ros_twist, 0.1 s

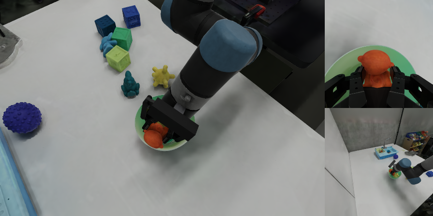R 610 146 62, 43 -13 -89, 30 -91 28, 44. Camera 713 280 533, -31 -33 -89, -75 66 1

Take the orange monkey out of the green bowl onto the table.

twist: {linear: {x: -0.006, y: -0.001, z: 0.093}, angular: {x: 0.00, y: 0.00, z: 0.00}}
gripper: {position: 0.004}
